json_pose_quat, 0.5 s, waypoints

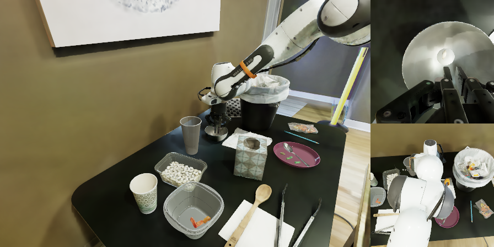R 701 -114 62, 2 2 -100, -87 -49 -3, 13. Camera 214 600 562, 63 -62 -47, -72 -70 -4
{"arm": {"position": [0.701, -0.114, 0.062], "rotation": [0.012, -0.864, 0.504, -0.005], "gripper": 0.013}}

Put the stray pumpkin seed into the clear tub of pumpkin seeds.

{"arm": {"position": [0.708, -0.117, 0.027], "rotation": [0.015, -0.862, 0.506, 0.000], "gripper": 0.014}}
